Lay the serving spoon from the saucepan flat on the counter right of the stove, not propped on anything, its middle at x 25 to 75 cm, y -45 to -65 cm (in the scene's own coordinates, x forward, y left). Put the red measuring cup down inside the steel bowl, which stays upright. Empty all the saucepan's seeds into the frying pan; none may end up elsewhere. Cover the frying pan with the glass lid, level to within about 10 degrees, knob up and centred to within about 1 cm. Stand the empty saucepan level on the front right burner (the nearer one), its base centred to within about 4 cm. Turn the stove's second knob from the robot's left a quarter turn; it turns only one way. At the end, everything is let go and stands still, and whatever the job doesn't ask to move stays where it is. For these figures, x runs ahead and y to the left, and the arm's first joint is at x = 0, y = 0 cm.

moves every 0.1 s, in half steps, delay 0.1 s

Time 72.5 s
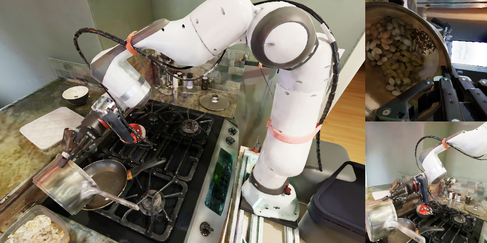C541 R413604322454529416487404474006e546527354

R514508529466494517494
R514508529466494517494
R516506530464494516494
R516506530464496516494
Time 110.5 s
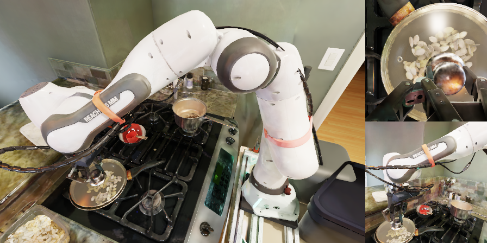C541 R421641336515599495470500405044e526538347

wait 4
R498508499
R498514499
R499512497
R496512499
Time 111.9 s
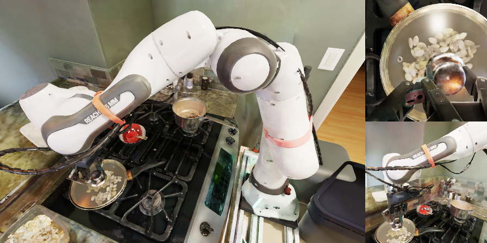C541 R421642336515599495471500404044e526538347

R496506501
R497504501
R498504499
hold
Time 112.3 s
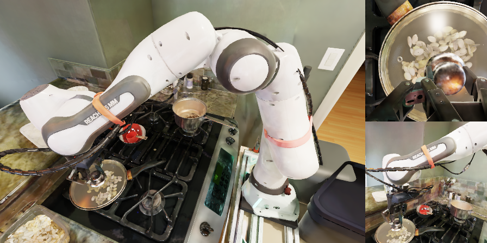C541 R421643336515599495470500404044e525538347

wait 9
R498502499499500497519
R498502499499500497519
R500502500499500497519
R502500501499500497513
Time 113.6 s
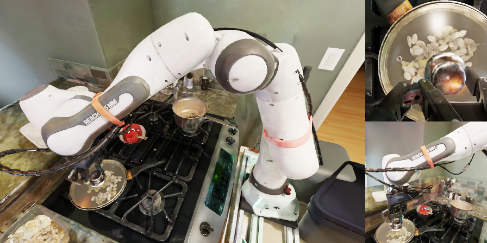C541 R421644336515599495470500404054e525538347

R504494501
R504488501
R506488500
R506490500
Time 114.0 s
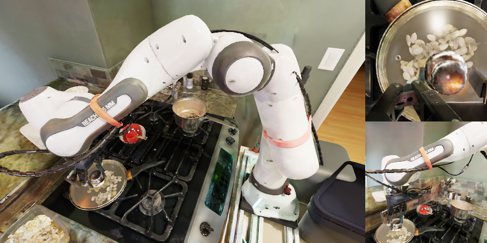C541 R420644336516599495470500405062e524539347

R506494500
R506496500
R506496500
R506496500
R509468499
R511440497
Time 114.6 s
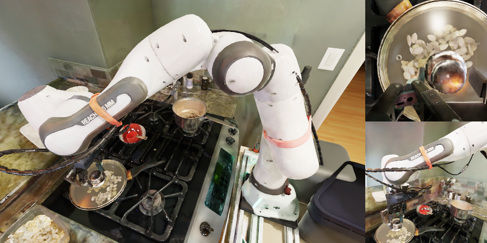C541 R420643336516599495470500405062e525539347

R550418486
R583406475501500503500
R631432463501500503494
R669462454503500503494
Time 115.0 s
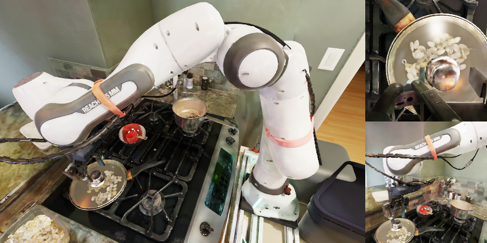C541 R425633335516599495471500404062e531534346

R695490452504502501491
R701506453505502504500
R698512457506504508494
R693512457505504510500
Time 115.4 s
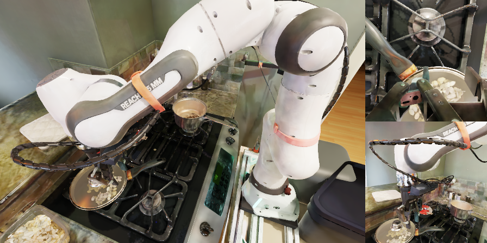C541 R450629327519598496472502404052e551524343

R691514459505504510494
R687514457505504512500
R680532460507504513494
R672548459506504514500
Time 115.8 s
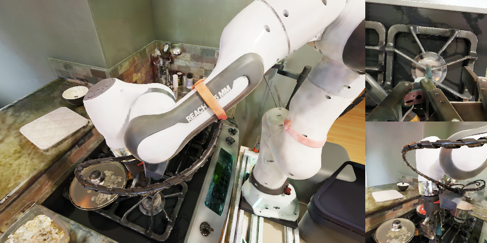C541 R477630320521598498472504404046e574520339

R657580461504504514500
R642602462504504514500
R621624466502504513500
R606634468503504511500
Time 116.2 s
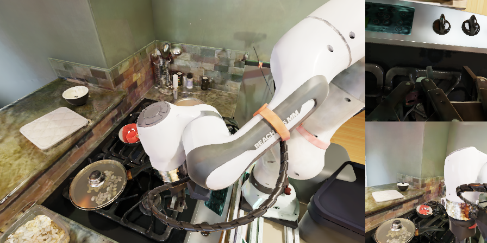C541 R502641313519598499471505404043e593521338

R581618475501504511500
R559598479501504509500
R529558486500504508500
R508532488500502508500
